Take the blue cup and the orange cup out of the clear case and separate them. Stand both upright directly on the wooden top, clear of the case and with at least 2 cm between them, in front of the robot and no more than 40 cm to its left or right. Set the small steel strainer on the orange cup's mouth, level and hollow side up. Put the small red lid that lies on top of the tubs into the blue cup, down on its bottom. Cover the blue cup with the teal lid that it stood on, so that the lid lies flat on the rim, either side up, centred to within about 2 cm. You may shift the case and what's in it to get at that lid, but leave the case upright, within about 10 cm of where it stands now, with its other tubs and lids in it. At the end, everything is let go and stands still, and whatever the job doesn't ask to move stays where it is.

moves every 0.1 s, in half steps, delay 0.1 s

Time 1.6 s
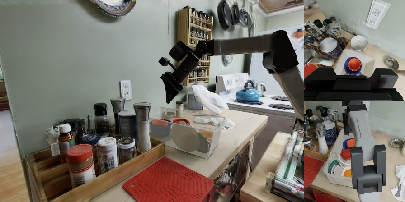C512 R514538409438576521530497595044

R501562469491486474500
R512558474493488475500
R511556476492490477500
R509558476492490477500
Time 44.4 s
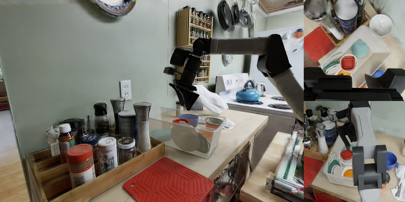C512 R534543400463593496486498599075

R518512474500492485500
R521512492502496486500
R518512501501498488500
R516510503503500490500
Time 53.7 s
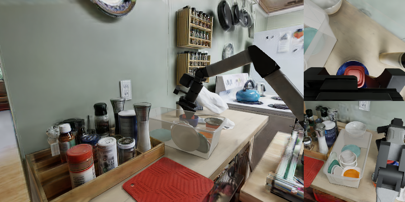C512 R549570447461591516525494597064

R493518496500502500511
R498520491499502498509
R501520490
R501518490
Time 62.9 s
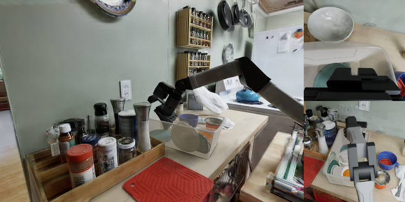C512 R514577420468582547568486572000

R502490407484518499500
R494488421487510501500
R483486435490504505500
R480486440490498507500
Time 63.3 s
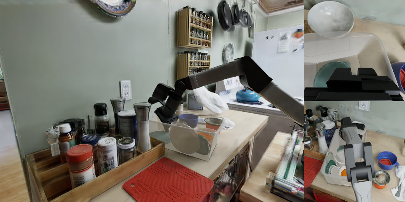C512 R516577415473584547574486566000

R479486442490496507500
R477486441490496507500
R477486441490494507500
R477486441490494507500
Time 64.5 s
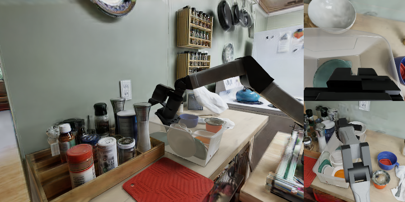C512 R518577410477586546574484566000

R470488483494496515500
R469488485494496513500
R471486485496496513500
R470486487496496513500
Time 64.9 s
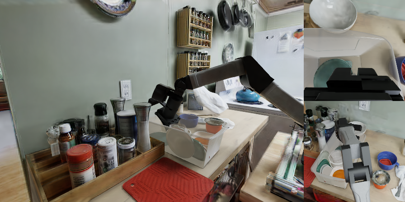C512 R517577410476586545573486566000

R470490487496496513500
R472488488496496513500
R472488490496496513500
R472488490496496513500
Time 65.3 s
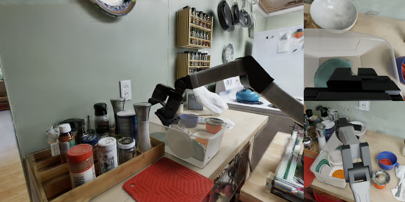C512 R517577409476586545573486567000

R472488490497496512500
R474488490499496512500
R473488492499498512500
R473490492499498512500
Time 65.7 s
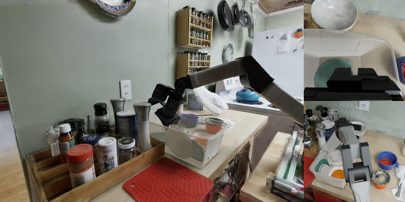C512 R517577409476586544573486567000

R473490492499498512500
R473490492499498512500
R473490492499498512500
R473490492499498512500
R473490492499498512500
R478476496497500510500
R486464498498502508500
R485452496497502510500
R488454492495502509500
R486452490495500509500
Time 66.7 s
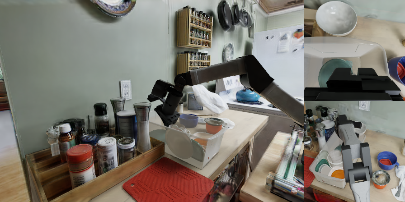C512 R517572409475586544574487566000

R485446487495500509500
R482446482495498511500
R484452477495496511500
R486464471493496509500
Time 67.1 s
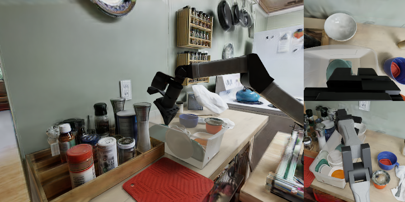C512 R514563409471585545574491566000

R487466467493496509500
R483468466493496510500
R483476466491498510500
R487488467490498507500
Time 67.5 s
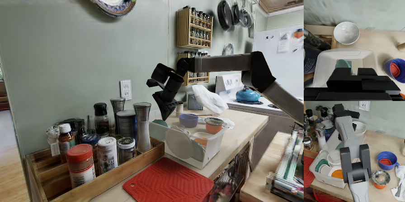C512 R510555404463582543573497568000

R491498474491500504500
R499512487494504498500
R505520504497506495500
R516528532502512492500
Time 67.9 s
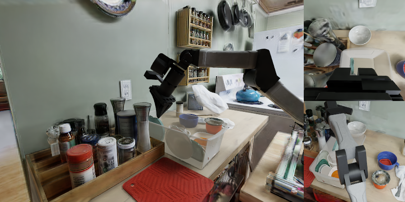C512 R504550390451582532568512573000

R519528556507516491500
R523528573512518489500
R529530579515518485500
R534532585518518482500
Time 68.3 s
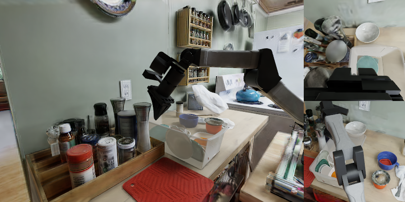C512 R501550386448581527566518573000

R535532587518518482500
R535532589518518482500
R535532589518518482500
R535532581518518482500
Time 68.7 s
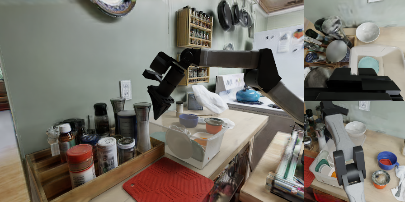C512 R502549388448581527567518572000

R533532568518514482500
R528530546515510484500
R521526521513504485500
R516520509510502488500
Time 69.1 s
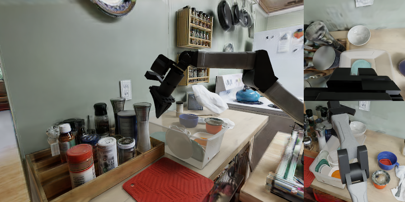C512 R504552397454582534572512568000

R510512501506502493500
R505504497
R500500494
R496492493
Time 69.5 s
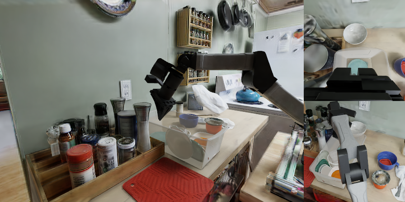C512 R507555398459583537573506568000

R493486494
R495486496
R494488498
R494488498
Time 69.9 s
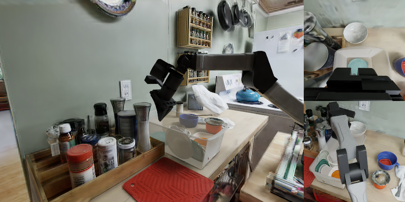C512 R507555397458583537573506568000

R496488499
R496488499
R496488499
R512494524506506495500
R527498550513512489500
R550510585523520478500
R572526612532526468500
R568552609527524464500
R558580594521520464500
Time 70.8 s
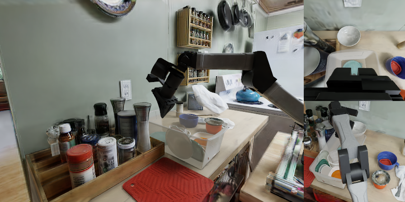C512 R512553408467580550579495561000

R540598557513512468500
R527602531507504475500
R518594516503502482500
R503582511502500492500
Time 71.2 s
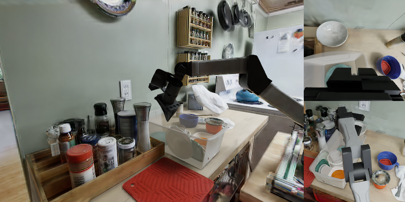C512 R518565414481582554580482556000

R493560510
R488548511
R487536509505500504500
R487528509505500506500
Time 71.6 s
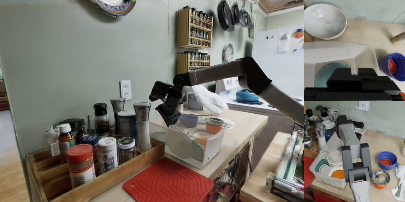C512 R519574413483583553580480557000

R487518509505500506500
R490512505
R490502505
R490500505
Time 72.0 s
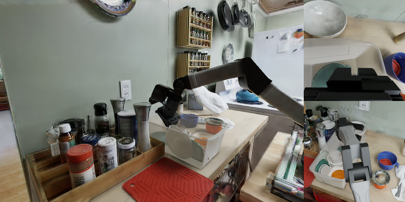C512 R519576414482582554580481556000

R492500506
R494502507
R494502505
R497502503
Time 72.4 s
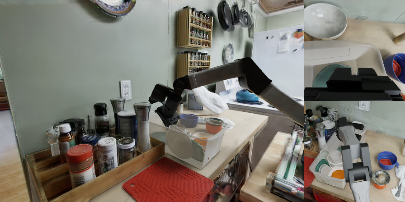C512 R517576414481581555581482556000

R501504502
R502504501
R502506499
R502504499
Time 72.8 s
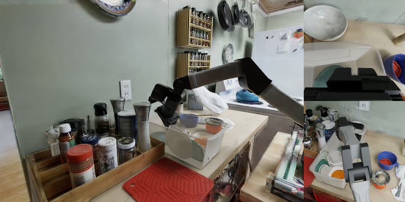C512 R517576415480581555581481556000

R502504499
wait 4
R501504496
R500504494496500501500
R498504491494498500500
R497504489491498502500
R496504486487496502500
R494504484485494502500
R492504483485494502500
R494502484483494501500
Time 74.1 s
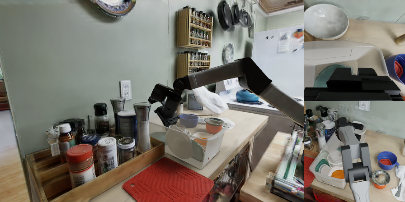C512 R517576413479582553580483558000

R492500485485492502500
R492500485485492502500
R492500485485490502500
R491498487487490502500
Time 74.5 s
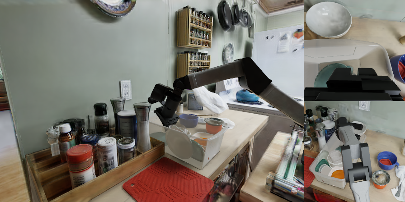C512 R516576412478584550578485560000

R489498487487490502500
R488498484486490504500
R484496483486490506500
R485496481486490506500
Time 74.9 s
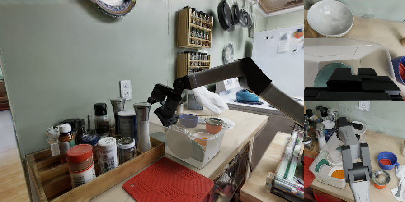C512 R516576412477584549576485563000

R481496480486490506500
R479496479487492509500
R478494477487492509500
R476494476487492509500
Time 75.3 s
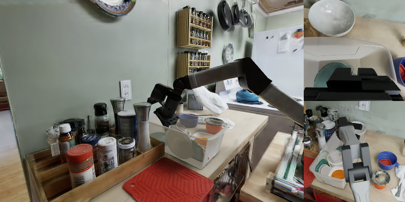C512 R516577412477585548575484564000

R476494476487492509500
R476494476487492509500
R476494476487494509500
R476494476487494511500
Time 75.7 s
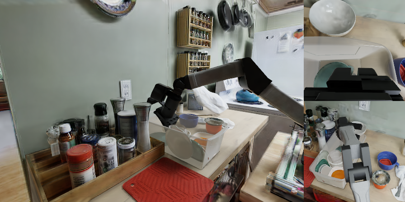C512 R516577412476585548574484565000

R476494476487494511500
R478498477487494509500
R478498477487494509500
R481500478490496507500
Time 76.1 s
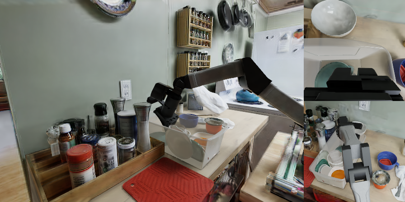C512 R515575412475585546574486566000

R486506477490496505500
R488510476493496504500
R490510478493496504500
R490510478493496504500
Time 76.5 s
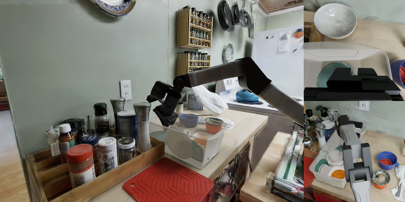C512 R515575412474585545574488566000

R490510478493496504500
R490510478493496502500
R490510478495496503500
R490508478495498503500
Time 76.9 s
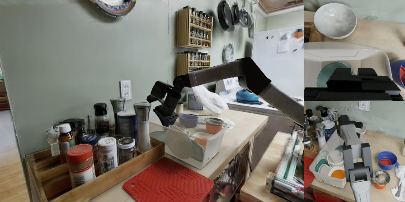C512 R515575412474585545574488566000

R490508478495498503500
R490508478495496503500
R497496482495500503500
R502482486494502500500
R503468484494502500500
R499456483493502502500
R497456480494502505500
R500460477495502503500
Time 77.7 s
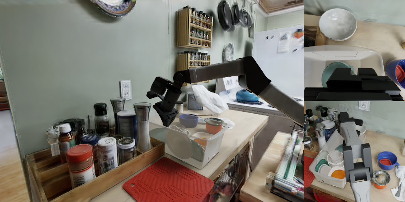C512 R514568411472585544574490567000

R501466473493500502500
R499460468495498503500
R497462466495498503500
R497466462497498503500
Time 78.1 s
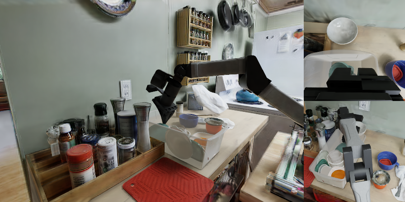C512 R511562410467584542574495567000

R499472460495500503500
R501480459496500501500
R498480456495500503500
R493478452494500505500
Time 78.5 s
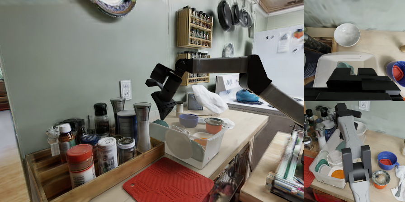C512 R509557407463583542573499568000

R493484452493500504500
R494486450492500506500
R500498458491502502500
R507508469490502497500
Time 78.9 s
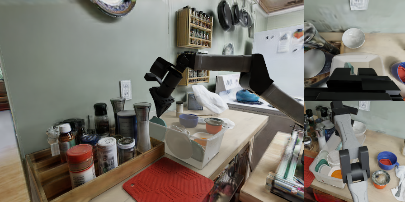C512 R504552402455580539572506569000

R518516482494504492500
R528522496498506487500
R535526508501506482500
R543530517504508478500
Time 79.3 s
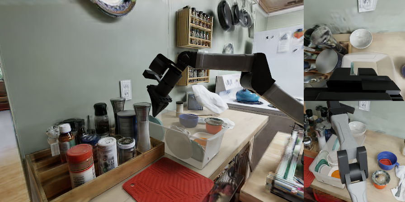C512 R500550396448579533569517570000

R547530524507510477500
R549532533509512476500
R548532535511512476500
R549532533509510476500
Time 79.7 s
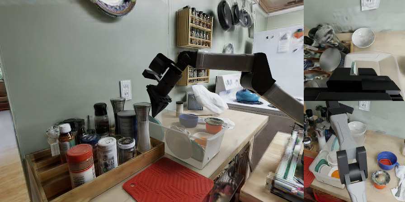C512 R499550394448579531569518570000

R546530528509510477500
R542530520506506479500
R538528513504504480500
R531526507501502482500
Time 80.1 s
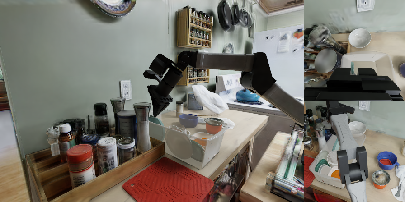C512 R502550397451579536572513568000

R529526502501500484500
R523522500499500487500
R512518495498498491500
R507516490497496495500
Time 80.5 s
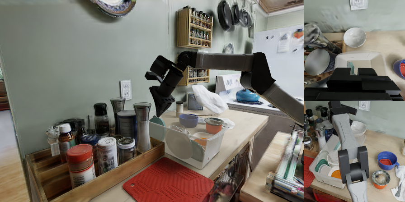C512 R505551400456581539574508566000

R504514485497496495500
R503512484495496496500
R501510484495494496500
R499510483495494496500
